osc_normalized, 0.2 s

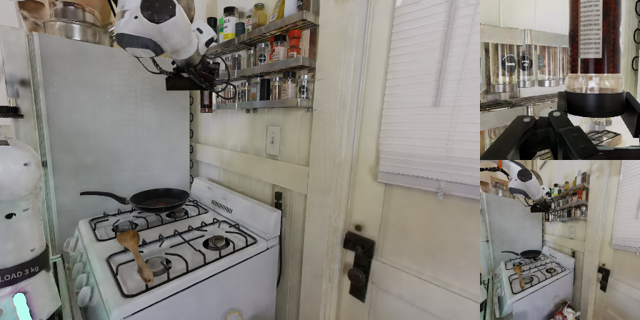R 521 84 592, 72 64 -25, -67 75 -1, 49. Camera 76 -645 464, 63 75 -17, 77 -64 3

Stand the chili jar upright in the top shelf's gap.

[0.065, -0.109, 0.311, 0.002, -0.004, -0.148, 0.80]
